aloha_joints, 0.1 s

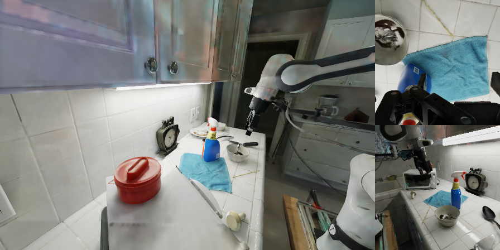R joints -4 -34 -18 -141 -3 118 -25, 395 -154 255, 20 6 -98, -14 99 4, 88. Camera 379 541 504, 42 -85 -34, -89 -45 4
[-0.072, -0.586, -0.320, -2.457, -0.053, 2.064, -0.432, 1.00]

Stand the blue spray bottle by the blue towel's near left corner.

[0.030, -0.572, -0.524, -2.499, 0.085, 2.267, -0.736, 1.00]
